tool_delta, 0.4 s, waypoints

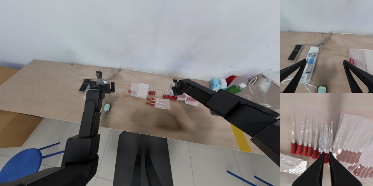R 308 613 332, 1 100 1, 99 -1 14, 13. L -247 446 335, -9 54 84, 99 13 2, 99. Base. Camera 643, -1 87 50, 100 1 0

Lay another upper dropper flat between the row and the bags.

R497499502500499500499 L501500500500500500500 B500500501
